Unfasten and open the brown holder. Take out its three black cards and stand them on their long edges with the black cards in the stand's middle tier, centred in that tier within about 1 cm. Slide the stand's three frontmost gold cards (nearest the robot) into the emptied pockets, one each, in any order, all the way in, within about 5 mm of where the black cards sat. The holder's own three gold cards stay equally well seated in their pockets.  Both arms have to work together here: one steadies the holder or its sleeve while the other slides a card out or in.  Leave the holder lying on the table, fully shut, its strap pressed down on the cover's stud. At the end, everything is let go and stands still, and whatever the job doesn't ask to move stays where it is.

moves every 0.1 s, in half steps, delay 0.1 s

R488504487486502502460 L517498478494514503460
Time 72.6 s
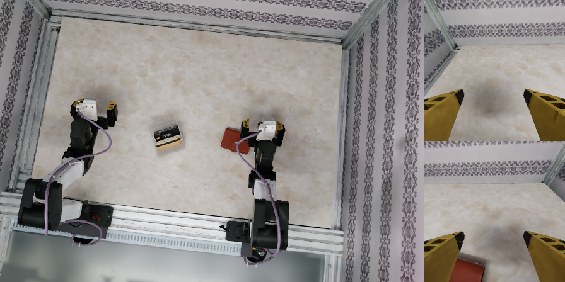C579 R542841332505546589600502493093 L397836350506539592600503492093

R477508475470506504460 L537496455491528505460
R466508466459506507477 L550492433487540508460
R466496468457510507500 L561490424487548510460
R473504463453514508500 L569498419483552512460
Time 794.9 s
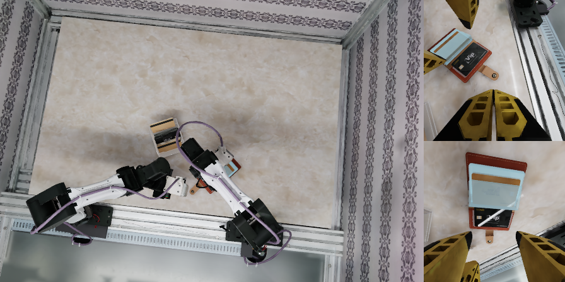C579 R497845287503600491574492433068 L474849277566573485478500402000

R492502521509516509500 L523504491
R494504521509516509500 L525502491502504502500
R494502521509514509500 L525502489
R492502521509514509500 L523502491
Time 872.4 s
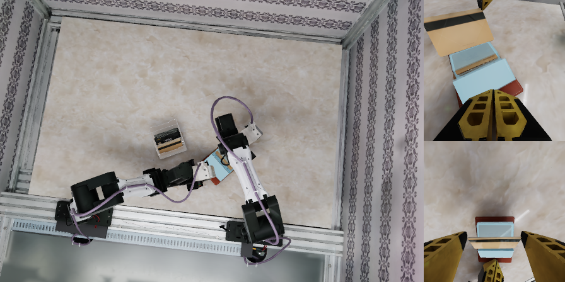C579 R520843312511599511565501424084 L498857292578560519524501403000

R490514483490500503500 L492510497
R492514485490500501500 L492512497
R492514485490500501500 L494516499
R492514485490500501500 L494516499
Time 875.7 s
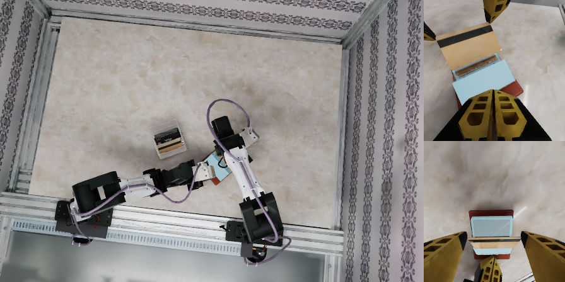C579 R518846308511599506566497425084 L498858292579558520524501403000

R490508499 L498522498
R490508499 L498526498
R488506503504502503500 L496528498
R489506507505504505500 L494530497499500506500
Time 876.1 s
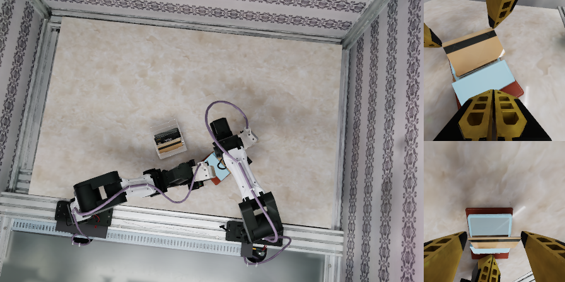C579 R517848306511599504567495426084 L499858292580557520524501403000

R489502511507504505500 L492530497497500508500
R490500513507504505500 L489532495497500508500
R492500515507504505500 L489532495497500510500
R492500515507504505500 L489532495497500510500
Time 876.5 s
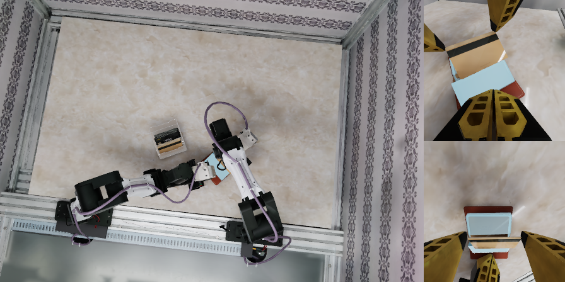C579 R517848305511599503567495426084 L499858293581556521524501403000

R492500515507504505500 L489532495497500510500
R493500513506504503500 L487532495495500511500
R497500508 L487532495495500511500
R498500504 L487532493495502511500
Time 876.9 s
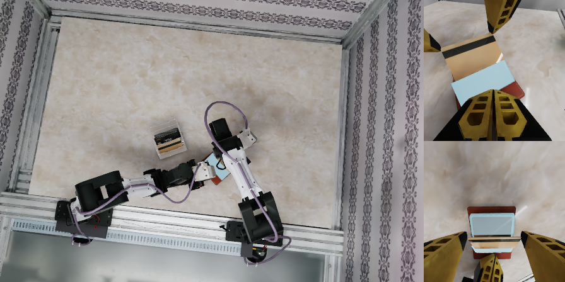C579 R516848307510599506566498425084 L499858293581555521524501403000

L487532493495502511500
L487530493495500511500
L487532493495500511500
L487532493495502511500
R502500502 L487532493495502511500
R505500505 L487532493495502511500
R505502507 L487532495495500511500
R507502509498500498500 L487532495495500511500
R507504509 L487532495495500511500
R505506509 L487532493495502511500
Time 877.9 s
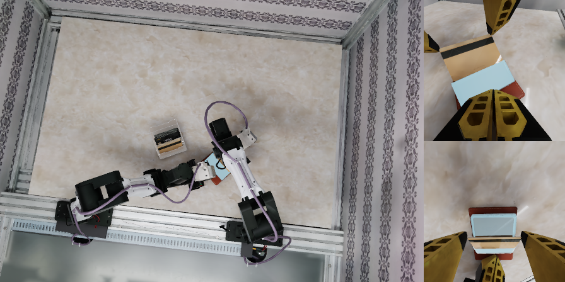C579 R516849307509599506566498424084 L499858293581555521524501403000

R505504509 L487532493495502511500
R505502509 L487530493495502511500
R505500509 L487532493495500511500
R507500509 L487532495495500511500
R505500509 L487532493495502511500
R505500509 L487530493495502511500
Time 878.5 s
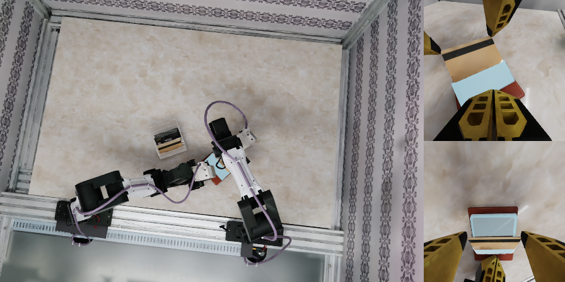C579 R516849307509599505566498425084 L499858293581555521524501403000

R505498509 L487532493495500511500
R505498507 L487532493495500511500
R505498507 L487532495495500511500
R507496507 L487530495495500511500
R507496507 L487530493495502511500
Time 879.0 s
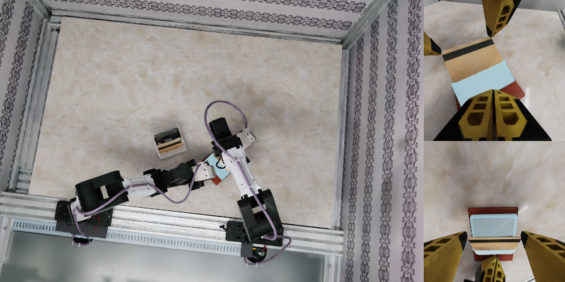C579 R516849307509599505566498425084 L499858293581555521524501403000

R507494507 L487532493495502513500
R507492507 L487532493495500513500
R507492507 L487532493495500511500
R507492507 L487532493495500511500
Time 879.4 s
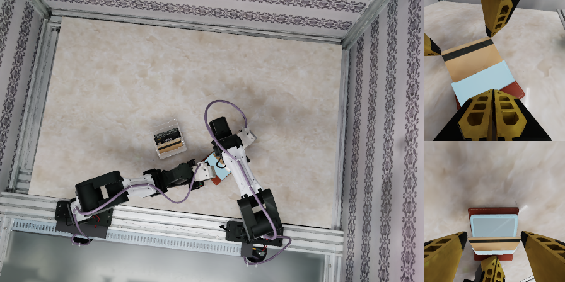C579 R516850308509600504567497426084 L499858293581555521524501403000

R507492507 L487532493495502513500
R507492505 L487530493495502513500
R507492505 L487532493495502513500
R507494505 L487532493495500513500
R504494503 L487530493495500513500
R502496502 L487532493495502513500
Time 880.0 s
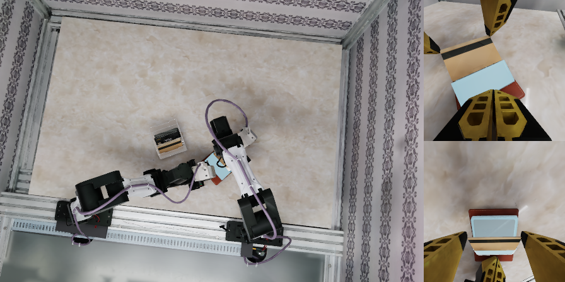C579 R516849308509599505566498425084 L499858293581555521524501403000

R502496502 L487532493495502513500
R502496502 L487532493495502513500
L487532493495502513500
L487532493495500513500
R498498498 L487532493495500513500
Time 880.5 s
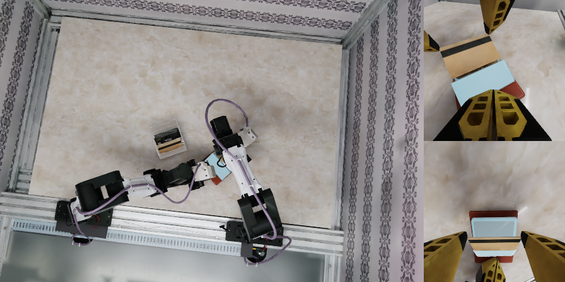C579 R517849309511599506566497425084 L499858293581555521524501403000

R496498497 L487532493495500513500
R496498497 L487532493495502513500
R496498497 L487530493495502513500
R496498497 L487532493495502513500
R496498497 L487532493495500513500
R496500497 L487532493495500513500
R496500497 L487532493495502513500
R496500497 L487532493495502513500
R496500498 L487532493495502513500
L487532493495500513500
L487532493495500513500
L487532493495502513500
L487532493495502513500
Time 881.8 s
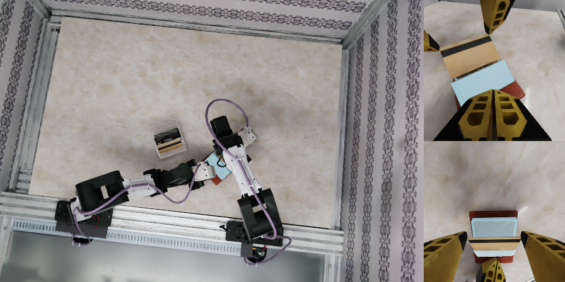C579 R517849309511599506566497425084 L499858293581555521524501403000

L487532493495502513500
L487532493495500513500
L487532493495500513500
L487532493495502513500
R502500500 L487532493495502513500
R502502500 L487532493495502513500
R500502502 L487530493495500513500
L487532493495500513500
L487532493495502513500
L487532493495502513500
L487532493495502513500
L487532493495500513500
L487532493495500513500
L487532493495502513500
L487532493495502513500
R500504500 L487532493495502513500
R502506498 L487532493495500513500
R502506498 L487532493495500513500
R500506498 L487532493495502513500
R502506498 L487532493495502513500
R502506498 L487532493495502513500
R502506498 L487532493495500513500
R502506498 L487532493495500513500
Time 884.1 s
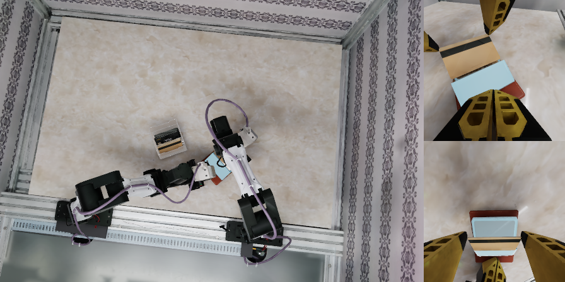C579 R517849309510599506566498425084 L499858293581555521524501403000

R502506496 L487530493495502513500
R502504496 L487532493495502513500
R502502496 L487532493495502513500
L487532493495500513500
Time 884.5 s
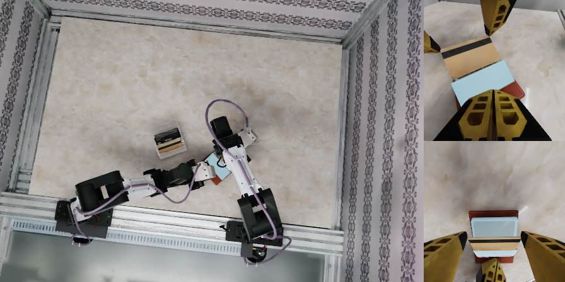C579 R517849309510599506566498425084 L499858293581555521524501403000

L487532493495500513500
L487530493495502513500
L487532493495502513500
R500498500504498498500 L487532493495502513500
R500496500505498493500 L487532493495500513500
R500494500509500491500 L487532493495500513500
R502490504512500486500 L487530493495502513500
R503488506513500488500 L487532493495502513500
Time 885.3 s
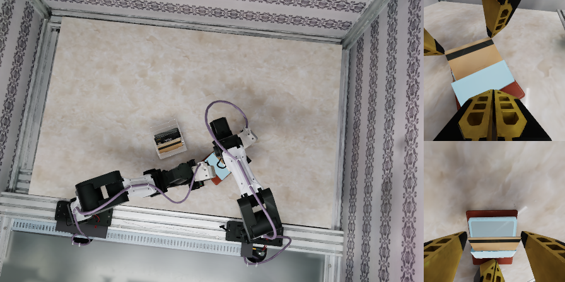C579 R517851307511599505566496425084 L499858293581555521524501403000

R505486509513502490500 L487532493495502513500
R507484511511504493500 L487532493495500513500
R505486509509504495500 L487532493495500513500
R505486507507502495500 L487532493495502513500
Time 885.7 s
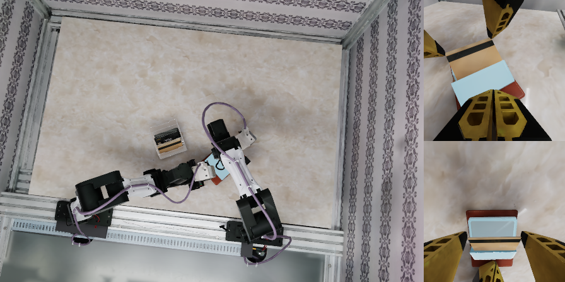C579 R517851307514599507567496425084 L499858293581555521524501403000

R505486507507502495500 L487532493495502513500
R503488508507502495500 L487532493495502513500
R503492506506502497500 L487532493495500513500
R500496504 L487530493495500513500
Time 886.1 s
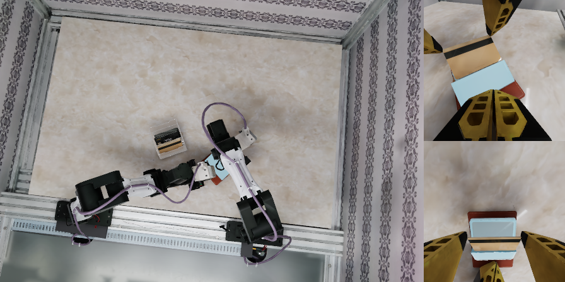C579 R517849308515598510566497425084 L499858293581555521524501403000

L487532493495502513500
L487532493495502513500
L487532493495502513500
L487532493495500513500
R498500498 L487530493495500513500
R496500497 L487530493495502513500
R493500495 L487532493495502513500
R493502495 L487532493495502513500
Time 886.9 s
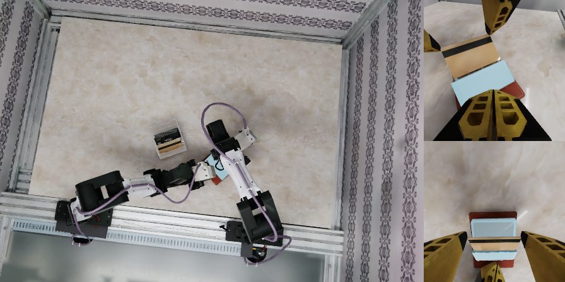C579 R517849308516598511565498424084 L499858293581555521524501403000

R495502493 L487532493495500513500
R497504492 L487532493495500513500
R497506492 L487532493495502513500
R497506490 L487532493495502513500
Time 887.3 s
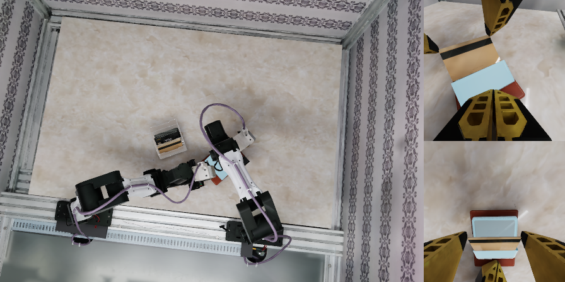C579 R516849308516598511566498424084 L499858293581555521524501403000

R497506490 L487530493495502513500
R497506490 L487532493495500513500
R497506490 L487532493495500513500
R497506490 L487532493495502513500
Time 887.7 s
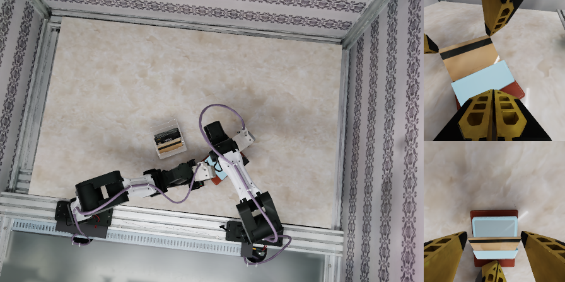C579 R516849308517598513565499424084 L499858293581555521524501403000

R497506492 L487530493495502513500
R497506492 L487530493495502513500
R497506492 L487530493495500513500
R497506492 L487532493495500513500
R497506492 L487532493495502513500
R497506492 L487530493495502513500
R500500500500500500500 L487532493495502513500
L487530493495500513500
L487532493495500513500
L487532493495502513500
R502500498 L487532493495502513500
R504500498498498502500 L487532493495502513500
L487530493495500513500
L487532493495500513500
R504500498 L487532493495502513500
R504500498 L487532493495502513500
R504500500 L487530493495502513500
R504500500 L487532493495500513500
L487532493495500513500
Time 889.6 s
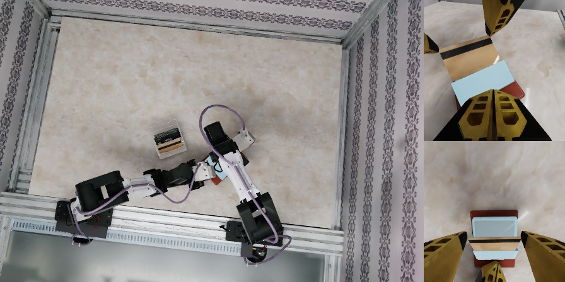C579 R516849308516598513566499425084 L499858293581555521524501403000

L487530493495502513500
R500498496 L487532493495502513500
R500496496 L487532493495502513500
R500496496 L487532493495500513500
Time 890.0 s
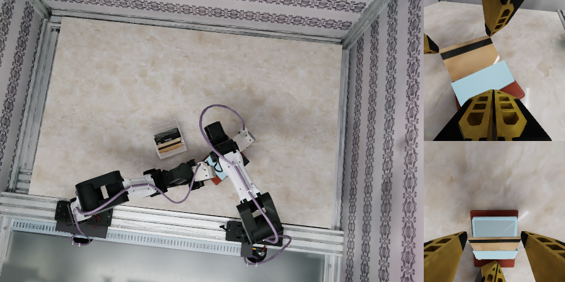C579 R516849308516598513566499425084 L499858293581555521524501403000

R502496496 L487532493495500513500
R502496496 L487532493495502513500
R502496496 L487532493495502513500
R502498496 L487530493495502513500
R502498496 L487532493495502513500
L487532493495500513500
L487532493495500513500
R502498498496502498500 L487530493495500513500
R502500496496504497500 L487532493495502513500
R500498498496504497500 L487532493495502513500
R502498498496502497500 L487530493495502513500
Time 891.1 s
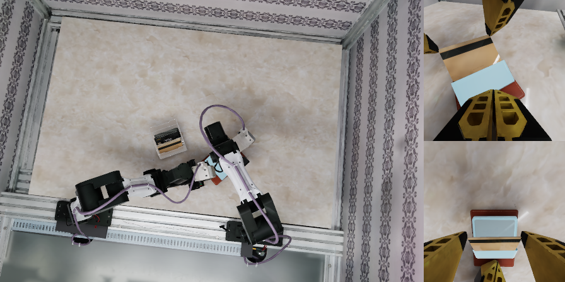C579 R516849308516598513566499425084 L499858293581555521524501403000

L487532493495500513500
R500500504 L487532493495500513500
R501500506 L487532495495500513500
R501500506 L487532495495500513500
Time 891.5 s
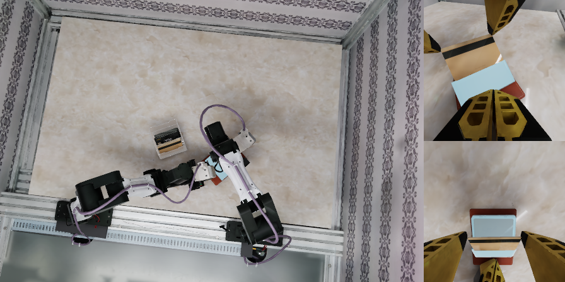C579 R516848307516598511565497424084 L500858293581555521524501403000

R501500506 L487532493495500513500
R498500504 L487532495495500513500
R498500504 L487532495495500513500
R498502504 L487532495495500513500
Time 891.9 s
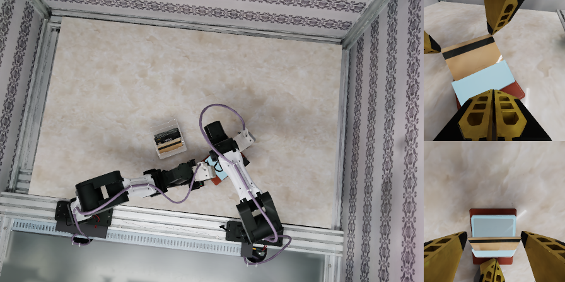C579 R516848307517598510566496425084 L500858293581555521524501403000

R500502504 L487532495495500513500
R500500504 L487532495495500513500
R498500504 L487532495495500513500
R498500504 L487532495495500513500
R500500504 L487532495495500513500
R500500504 L487532495495500513500
R498500504 L487532495495500513500
R498500504 L487532495495500513500
R500500504 L487532495495500513500
R500500504 L487532495495500513500
R500500504 L487532495495500513500
R500500504 L487532495495500513500
R498500504 L487532495495500513500
R498500504 L487532495495500513500
R500500504 L487530495495500513500
R498500504 L487532495495500513500
R497500504 L487532495495500513500
R496502502 L487532495495500513500
R494502501 L487532495495500513500
R492504499 L487532495495500513500
R492504499 L487532495495500513500
R492504499 L487532495495500513500
R492504499 L487532495495500513500
R494504499 L487530495495500513500
R494504499 L487532495495500513500
R496504498 L487532495495500513500
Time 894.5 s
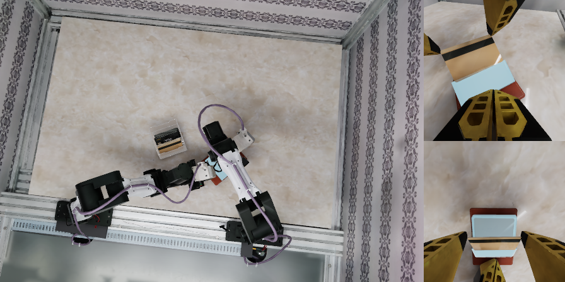C579 R516849307517598510566496425084 L500858293581555521524501403000

R498502498 L487532495495500513500
R498502498 L487532495495500513500
R498504498 L487532495495500513500
L487532495495500513500
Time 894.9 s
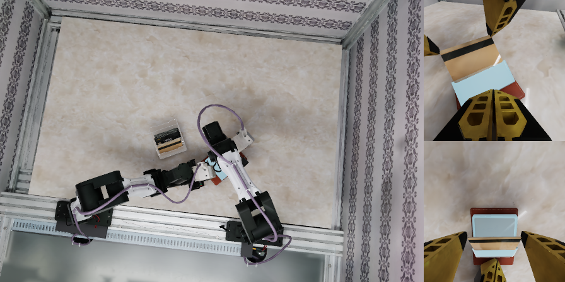C579 R515849307517598511566496425084 L500858293581555521524501403000

L487532495495500513500
R500502496 L487530495495500513500
R500502496 L487532495495500513500
R500502496 L487532495495500513500
R500502496 L487530495495500513500
R500502498498498500500 L487532495495500513500
R500500502498494500500 L487530495495500513500
R498500504496492498500 L487532495495500513500
R499498506496488498500 L487532495495500513500
R499498506496490498500 L487530495495500513500
R499498506498490498500 L487530495495500513500
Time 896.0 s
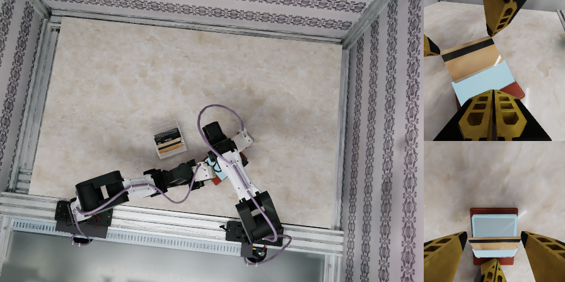C579 R515849307517598510566496425084 L500858293581555521524501403000

R499498508498492498500 L487532495495500513500
R499496508498492498500 L487530495495500513500
R501496508498492498500 L487532495495500513500
R501496506 L487532495495500513500
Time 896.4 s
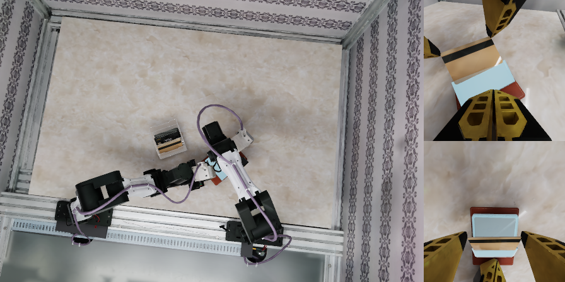C579 R515849307517598510567496426084 L500858293581555521524501403000

R501496506 L487530495495500513500
R503496506 L487530495495500513500
R502494504 L487532495495500513500
R502496504 L487532495495500513500
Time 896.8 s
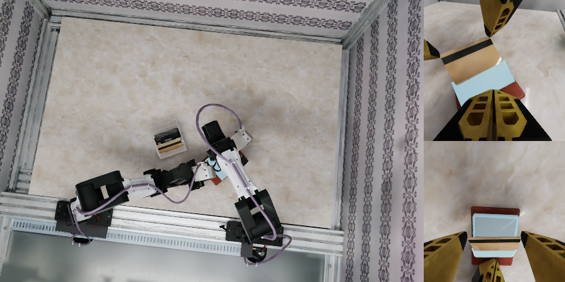C579 R515849307517598509570495428084 L500858293581555521524501403000

R502496504 L487530495495500513500
R502496504 L487532495495500513500
R500496502 L487532495495500513500
R500496502 L487530495495500513500
R500496502 L487532495495500513500
R500496502 L487532495495500513500
R500496502 L487532495495500513500
R500496502 L487530495495500513500
R500496502 L487530495495500513500
L487532495495500513500
L487530495495500513500
L487530495495500513500
L487532495495500513500
L487532495495500513500
L487530495495500513500
R500500500502504502500 L487532495495500513500
R500500498502508502500 L487532495495500513500
R500502496502510504500 L487530495495500513500
R499504494503512506500 L487532495495500513500
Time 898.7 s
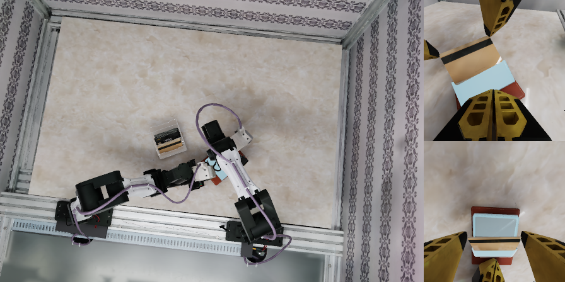C579 R515849307517598509569494428084 L500858293581555521524501403000

R497506492501512506500 L487532495495500513500
R495506491501510506500 L487530495495500513500
R493508491499508508500 L487530495495500513500
R493510489499508508500 L487532495495500513500
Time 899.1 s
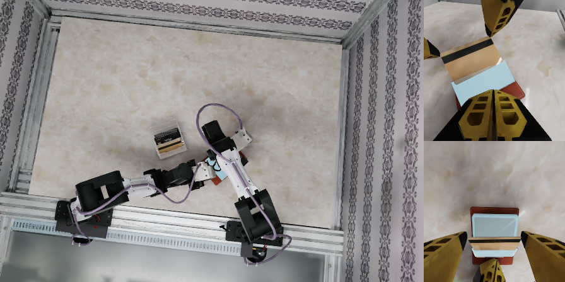C579 R515849307517598509568495426084 L500858293581555521524501403000

R491512489499506508500 L487532495495500513500
R488512487497506508500 L487532495495500513500
R490512487497506508500 L487532495495500513500
R490512487497506508500 L487532495495500513500
R493512489497506508500 L487532495495500513500
R493512489497506508500 L487532495495500513500
R493512489499506508500 L487530495495500513500
R491512489499506508500 L487532495495500513500
R493512489497504508500 L487532495495500513500
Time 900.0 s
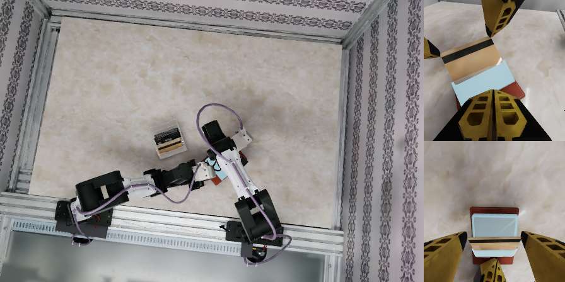C579 R515849307517598509566495425084 L500858293581555521524501403000

R495512489497504506500 L487530495495500513500
R495510489 L485532496495500513500
R497506492 L487532495495500513500
R497504494 L487532495495500513500
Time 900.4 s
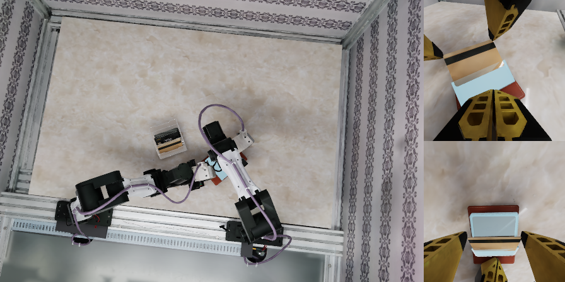C579 R515850306515599508564496423084 L500858293581555521524501403000

R500500500500500500500 L487530495495500513500
L485532496495500513500
L485532496495500513500
L487532495495500513500
R498502496 L487532495495500513500
R495504495498496502500 L487532495495500513500
R493506493 L485532496495500513500
R491506491498494502500 L487530495495500513500
R489506491498494502500 L487532495495500513500
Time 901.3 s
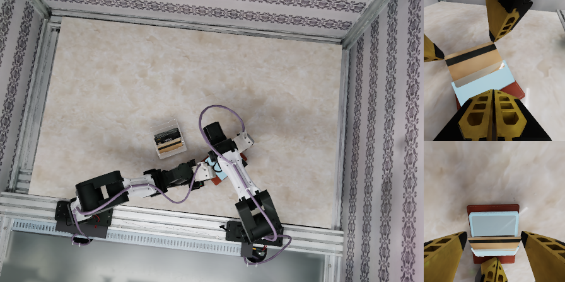C579 R515851306514599508564497423084 L500858293581555521524501403000

R487508490 L485532496495500513500
R485508490 L487530495495500513500
R484508488 L485532496495500513500
R482508488 L487532495495500513500
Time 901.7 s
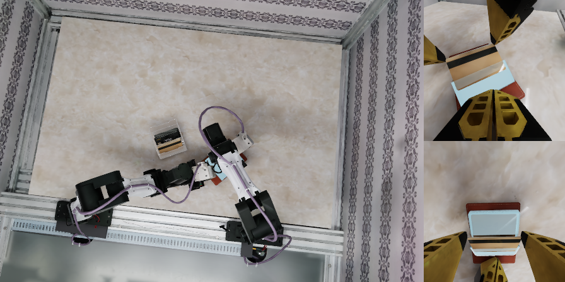C579 R514851305513599508564498423084 L500858293581555521524501403000

R482508486 L485532496495500513500
R480508484 L485532496495500513500
R480510484 L487530495495500513500
R478510483496496502500 L485532496495500513500
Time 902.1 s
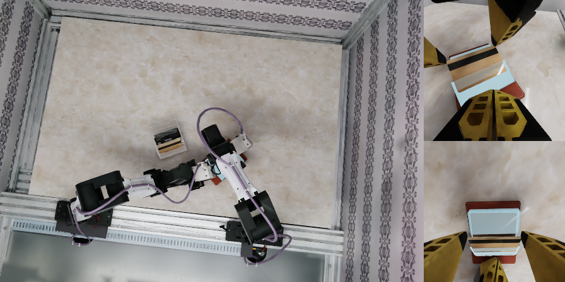C579 R513852304514599509564498423084 L500858293581555521524501403000

R478510483496496502500 L485530496495500513500
R478510485494496503500 L485532496495500513500
R480510484495496505500 L485532496495500513500
R482508486495494505500 L487532495495500513500
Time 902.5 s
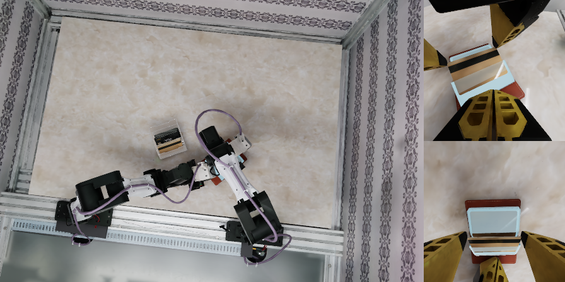C579 R513852304515598510564498423084 L500858293581555521524501403000

R482508486495494505500 L485532496495500513500
R482508486495494505500 L485530496495500513500
R482508486495494505500 L487530495495500513500
R482508486495494505500 L485532496495500513500
R482508486495494505500 L485532496495500513500
R482506484492494503500 L487530495495500513500
R480506482492494503500 L487530495495500513500
R478506483492494503500 L485530496495500513500
R478506481492492503500 L485532496495500513500
R500500500500500500500 L485532496495500513500
R500500500 L485532496495500513500
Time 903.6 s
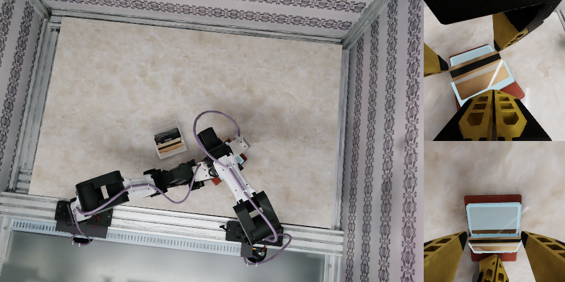C579 R511852302513599509564498423084 L500858293581555521524501403000

L485532496495500513500
L485532496495500513500
R502496504 L485532496495500513500
R502496504 L485532496495500513500
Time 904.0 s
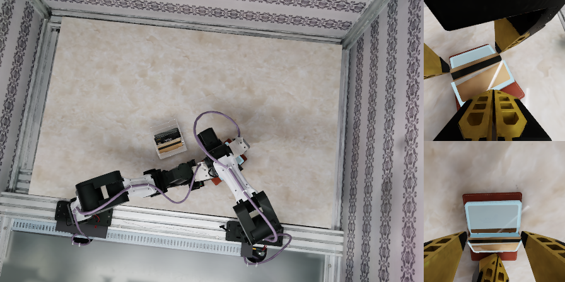C579 R511853302513599508563499423084 L500858293581555521524501403000

R500498502 L485532496495500513500
R498498500 L487532495495500513500
R496500498 L485530496495500513500
R496500497 L485530496495500513500
R493500495 L485532496495500513500
R493502495 L485532496495500513500
R493502495 L485532496495500513500
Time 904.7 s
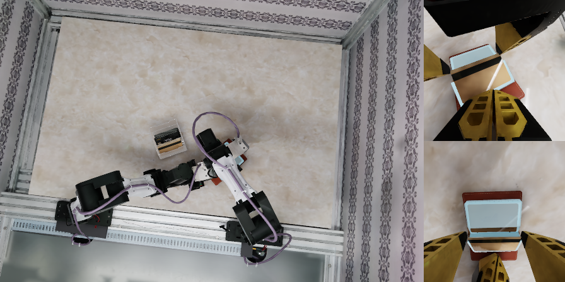C579 R510853302513599509564498423084 L500858293581555521524501403000

R493502495 L485532496495500513500
R496500497 L485532496495500513500
L485532496495500513500
L487532495495500513500
